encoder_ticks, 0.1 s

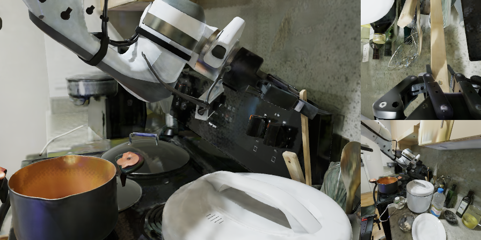R joints 7 22 14 -93 -79 128 100, 786 112 352, 71 -52 -47, 59 80 1, 27. Camera 369 -399 494, 31 92 -25, 95 -32 0
2126,2299,2204,991,1151,3504,3183,27

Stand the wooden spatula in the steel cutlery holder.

2125,2336,2204,1008,1167,3507,3182,0
